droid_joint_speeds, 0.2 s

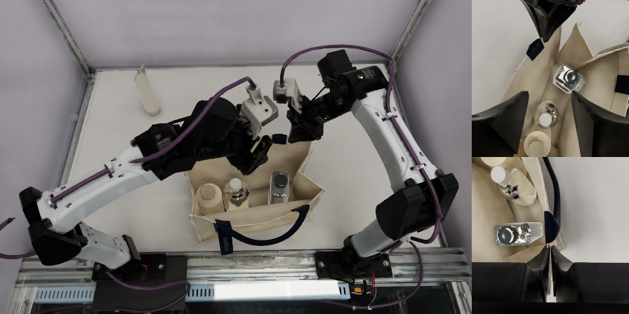R joints 17 89 95 -78 -41 -54, 263 -133 248, 4 70 -71, 98 -18 -11, 4. L joints -61 81 88 -40 -1 -1, 197 -43 309, 43 -73 -53, -86 -51 0, 55. Camera -186 -8 946, 49 2 -87, -1 -100 -3

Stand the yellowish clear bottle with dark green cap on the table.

[0.00, 0.00, 0.00, 0.00, 0.00, 0.00, 1.00, -0.27, 0.09, -0.14, 0.24, -0.10, -0.05, 0.37]
